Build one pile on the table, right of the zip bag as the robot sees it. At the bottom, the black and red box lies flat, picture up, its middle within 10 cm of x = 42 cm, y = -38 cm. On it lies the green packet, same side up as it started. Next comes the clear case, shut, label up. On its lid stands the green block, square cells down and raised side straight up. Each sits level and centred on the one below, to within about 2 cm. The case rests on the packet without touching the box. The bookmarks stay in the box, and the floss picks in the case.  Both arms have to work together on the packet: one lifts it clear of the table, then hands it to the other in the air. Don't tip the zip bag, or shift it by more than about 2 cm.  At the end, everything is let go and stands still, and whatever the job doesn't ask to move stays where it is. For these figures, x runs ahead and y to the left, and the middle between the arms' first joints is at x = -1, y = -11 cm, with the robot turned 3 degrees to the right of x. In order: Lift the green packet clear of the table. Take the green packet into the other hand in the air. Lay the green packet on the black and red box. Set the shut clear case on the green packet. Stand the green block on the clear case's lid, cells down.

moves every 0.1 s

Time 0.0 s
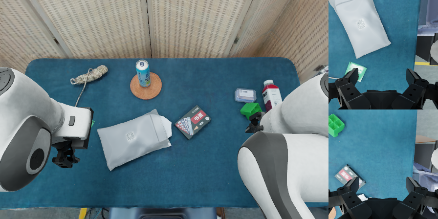C566 R561641282502600499496499400085e557555165 L438642286500600498497498400085e432555169

R492509507500500500495
R485519514500500500495
R472535527
R467543534500501500500
R462546538
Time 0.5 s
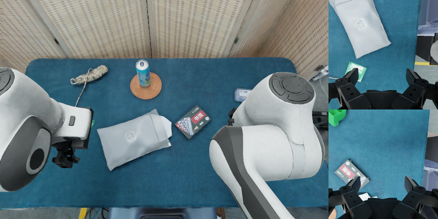C566 R549656292502600499496499400080e557550181 L438642286500600498497498400085e432555169

R462545538500502501500
R462544538
R463545538
R463546538500501500500
R464546538
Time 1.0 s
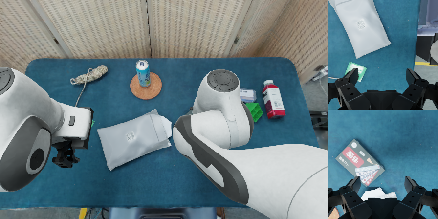C566 R529680310500600499494499400080e553550215 L438642286500600498497498400085e432555169

R467542535501502500500
R469538532
R476529525
R480523521
R488514514
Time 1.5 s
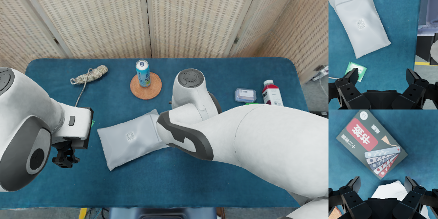C566 R516696322500600500492500400080e549558238 L438642286500600498497498400085e432555169

R493509509
R498504504
R500502502
hold
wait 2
R500512500
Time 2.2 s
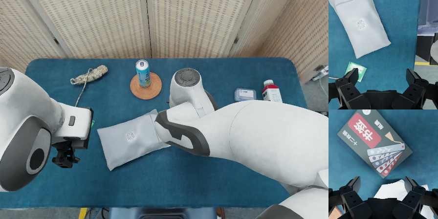C566 R515698324500600500492500400080e548560242 L438642286500600498497498400085e432555169

R501524499
R501533499
R501531500500501500500
R503520501
R505514501
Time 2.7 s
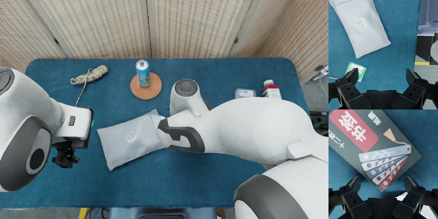C566 R516711323500600499491499400080e547565249 L438642286500600498497498400085e432555169

R514505496500498500500
R519502490500495500500
R526499485501495500500
R529498482500495500500
R532499484500496500500
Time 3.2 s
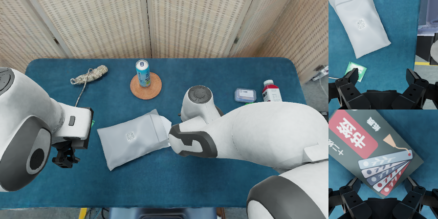C566 R527712318501600499498499400080e551563247 L438642286500600498497498400085e432555169

R533499489500497500500
R530499492
R527499492500498500500
R519499494
R512499496
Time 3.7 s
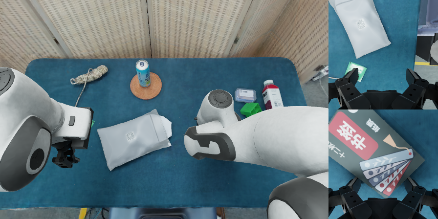C566 R540712314501600500502500400080e556561244 L438642286500600498497498400085e432555169

R504499498
R502499498
hold
hold
hold
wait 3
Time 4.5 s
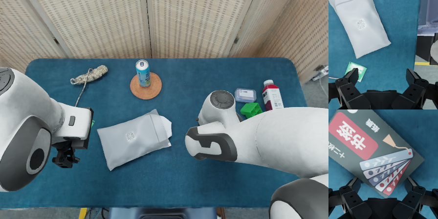C566 R541712314501600500502500400080e556560243 L438642286500600498497498400085e432555170

hold
R497486500 L493509507498498499460
R494473500 L486518513496496498460
R483458500500497500460 L482523518496495497460
R473455500501494501460 L485519517497497498462
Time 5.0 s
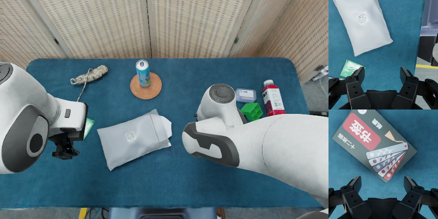C566 R537700314501600501505501400073e555556235 L432649291503600493502493400060e432551181

R459462501501494502460 L487515515494493496471
R452468501501494501460 L486516515489488493480
R442479503502488502460 L475528526482481489489
R436484505504482503460 L468535534479477486500
R434491504504482503460 L462542540477475485500
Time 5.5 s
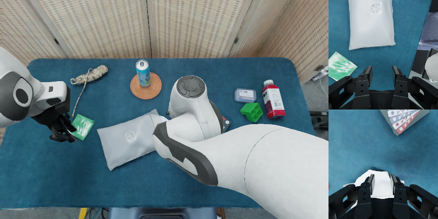C566 R508686315496600505527506404026e549553227 L420664302526592472529465411035e428550214

R433495505504484503470 L463541540477476485500
R433497506504484503479 L466537539478477486500
R433497507504484503488 L466536539479477486500
R433496506503484502500 L471530533482479488500
R432495506503485502500 L477525527484483489500
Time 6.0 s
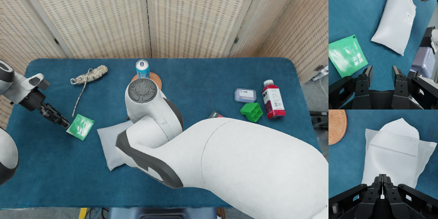C566 R473683316488599510554515417001e542558235 L402684318561568460546428448035e415571258

R433495506504485502500 L486515519489488493500
R434496507504484502500 L490512514491491494500
R433499506504483503499 L489517513492491495500
R432501507504482503499 L486524515492490494500
R436511507504483502499 L485531516491489494500
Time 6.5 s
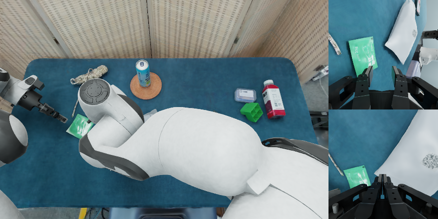C566 R438682317479597513576524440001e532567245 L395694325575555463546417469035e404589269

R438519506504484502499 L489530513490489493500
R453532506503486502499 L494519510493492495500
R465538506503489502499 L496512507495495497500
R478537505503491501499 L499502504498498499500
R481531504503493501499 L500500503
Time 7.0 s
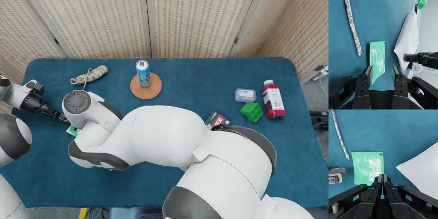C566 R418698318473596512586529459001e521583255 L393702328582547466543412482035e397603273

R488519503502495501499
R493512503501497501499
R497505502
R498502501
hold
